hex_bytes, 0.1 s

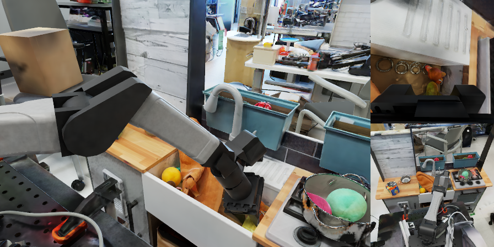R 160 506 421, 50 84 20, 80 -36 -47, 31. Camera 599, 0 47 88, 100 0 0

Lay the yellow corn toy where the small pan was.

8288257DC7F47FD802FE2
